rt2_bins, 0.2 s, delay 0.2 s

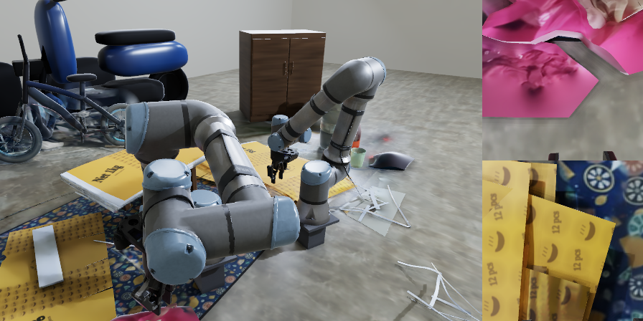R 307 -273 145, -1 1 -100, -34 94 1, 62. L -394 504 375, 15 8 -98, 48 -87 0, 30. Camera -921 611 922, 80 -44 -41, -49 -87 0

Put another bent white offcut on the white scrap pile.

0 136 172 124 128 128 125 74 128 128 128 128 128 128 167
